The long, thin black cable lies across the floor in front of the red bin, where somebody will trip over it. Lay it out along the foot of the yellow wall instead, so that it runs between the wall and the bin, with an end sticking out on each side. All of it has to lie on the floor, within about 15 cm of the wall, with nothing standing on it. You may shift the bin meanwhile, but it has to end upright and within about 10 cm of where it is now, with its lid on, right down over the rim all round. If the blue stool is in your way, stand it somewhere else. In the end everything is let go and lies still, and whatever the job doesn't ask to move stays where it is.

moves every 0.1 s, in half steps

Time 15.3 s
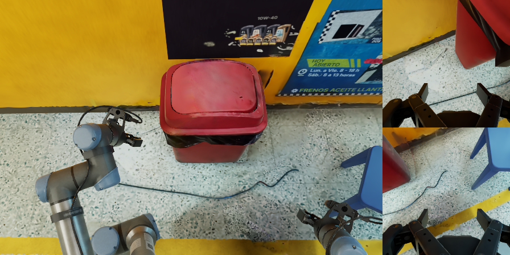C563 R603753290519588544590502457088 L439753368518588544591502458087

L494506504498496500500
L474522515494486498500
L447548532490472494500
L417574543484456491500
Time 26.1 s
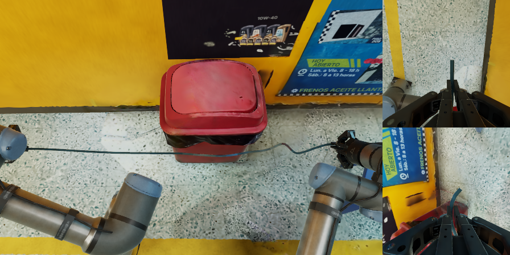C563 R624736349490582556500557418007 L352736348500598520499480598007

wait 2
R501476518506500500493 L501476516508500502493
R501452534512500500493 L499454534516500501493
R500418560520500501493 L500422558528500501493
R498406572524500501493 L500408568532500499493
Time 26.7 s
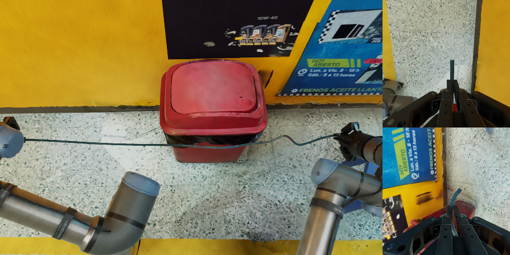C563 R624726356490577563500563423007 L352726355499595531500469595007

R497396580528500501493 L500394576536500499493
R497396580528500499493 L500394576536500499493
R497400584528500501493 L501400580536500499493
R499406590528498501493 L501406586536500499493
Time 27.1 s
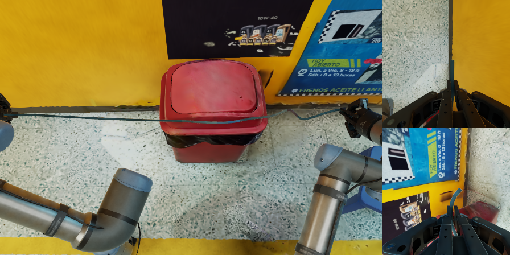C563 R624707370490564576500576436007 L352707370500585552500448585007

R498440572520498501493 L500440568526500499493
R498470550512500500493 L500468548516500499493
R497492534506500500493 L501490530508500500493
R499492534506500500493 L501492532508500500493
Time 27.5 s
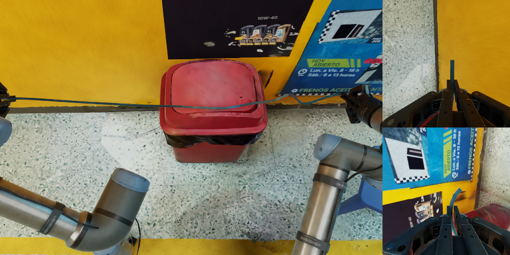C563 R624700379490558581500582442007 L352700379500579561500439579007

R499490534506500500493 L501492532510500500493
R497490534506500502493 L499492532510500500493
R497490534506500500493 L499492532510500500493
R499492532506500500493 L499492530508500500493
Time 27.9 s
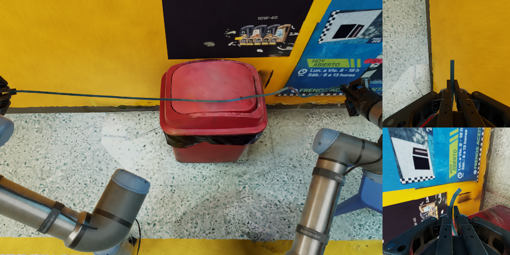C563 R624698385490554583500584445007 L352698384499575566500434575007

R497496532506500500493 L501498530508500500493
R499500534506500502493 L501500532508500500493
R497502536506498502493 L501504534508500498493
R497502536 L501502534506500498493
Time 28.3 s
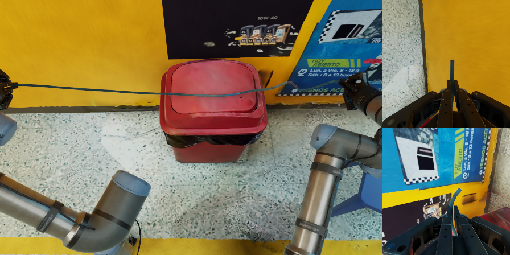C563 R624698391490551585500586449007 L352698390499572570500430572007

R497502536504500500493 L499504532506500498493
R497502536506500500493 L501502532508500500493
R499502536506500500493 L499502532508500500493
R499502534506500500493 L501502532508500500493
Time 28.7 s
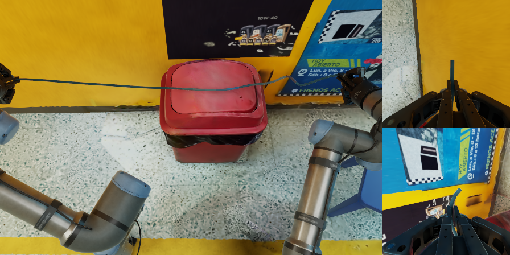C563 R624698397490548587500588452007 L352698396499568573500427568007

R497502534 L501502532506500500493
R497502534504500500493 L501506532506500500493
R497504536504500502493 L499506534506500500493
R499504536506500502493 L499506532506500500493
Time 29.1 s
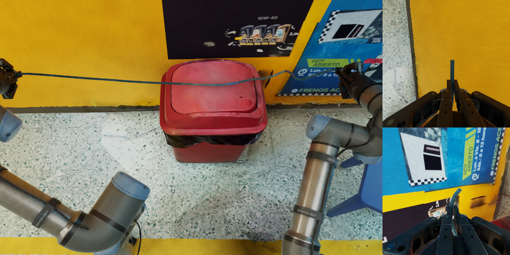C563 R624698403490545589500589454007 L352698402499565576500424565007

R499504536506500500493 L501504534506500498493
R499504536506498500493 L501504532506500498493
R497504536 L501506534508500500493
R497504534504500502493 L499506532508500500493
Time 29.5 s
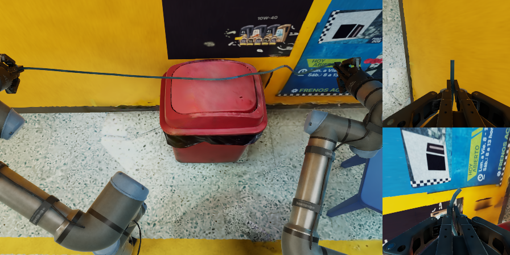C563 R624698409490542590500590457007 L352699408499562579500421562007

R497506534504500500493 L499508532506502500493
R497508536506500500493 L499508532504502498493
R497508536 L501508532504500500493
R497508536504500500493 L501508532506500500493
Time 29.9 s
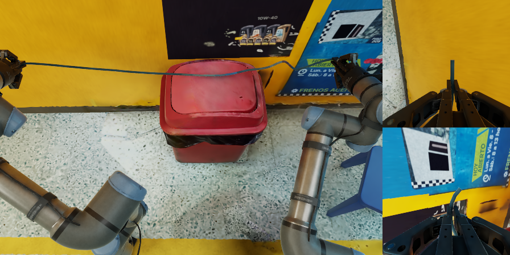C563 R624699415490540591500592460007 L352699414500559581500419559007

R499508534504500500493 L501508532
R499508536506500502493 L499510532504500498493
R499508534 L499508532504500498493
R497508534504500500493 L499508530506500500493
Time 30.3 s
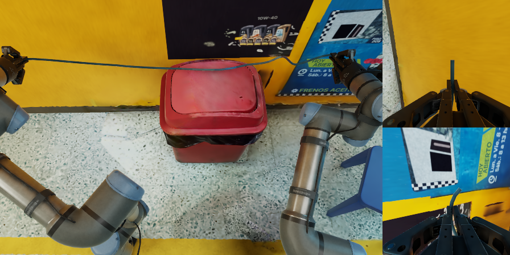C563 R624700421490537592500593463007 L352700420500556583500417556007

R497510534504500500493 L501510532
R497512534 L501514532504500500493
R497514534504500502493 L499514532
R497512534504500500493 L499512530504500500493
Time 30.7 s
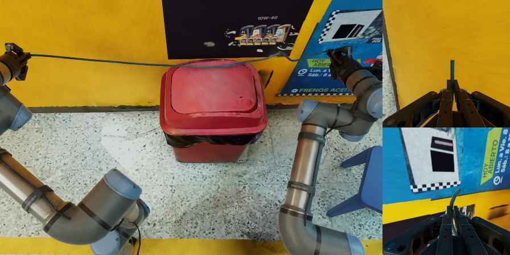C563 R624702426490534593500594466007 L352702426500554584500416554007

R497514534506500500493 L499514530
R499512534 L501512530504500500493
R497514534504498500493 L501514532
R497512534 L501512530
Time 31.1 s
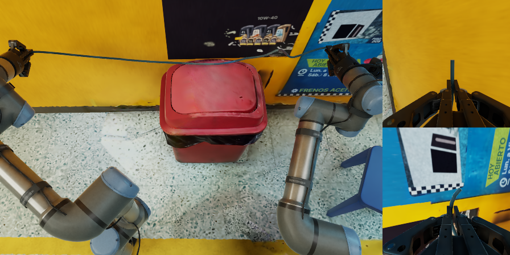C563 R624704432490531594500595468007 L352704431500553585500415553007

R497518532504500500493 L499516528502500498493
R497520530 L499518526
R499522530 L499520526
R499524530502498502493 L501522528
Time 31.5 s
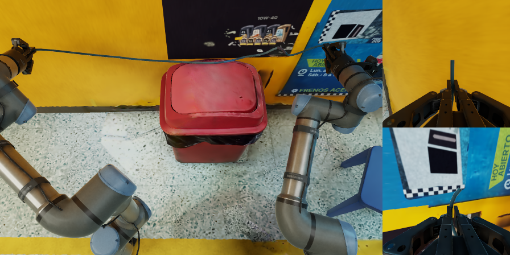C563 R624706437490530595500595470007 L352707436500552586500414552007

R497522530 L501522528
R497522530504498502493 L501520528
R499520530 L499520526
R497522528 L499518526
